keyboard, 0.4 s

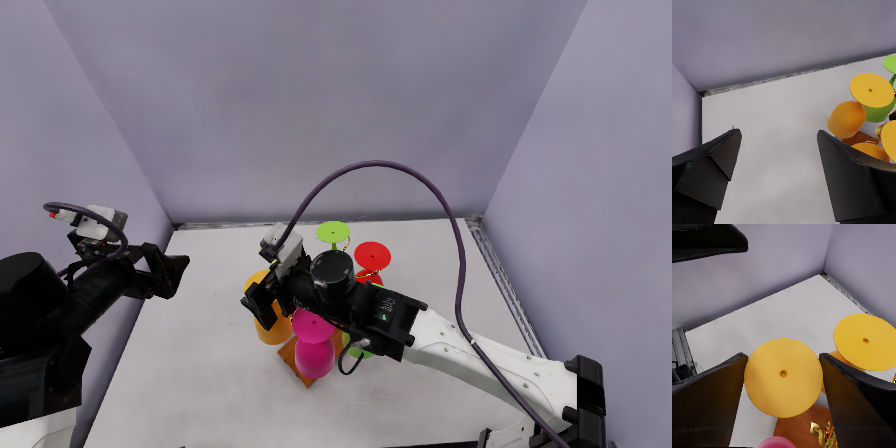R -136 473 306, -87 16 46, 47 1 88, 74. L -302 416 328, 22 16 96, 97 1 -23, 78. Camera 831, 0 72 69, 100 0 0

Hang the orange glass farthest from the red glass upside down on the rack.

R> z5
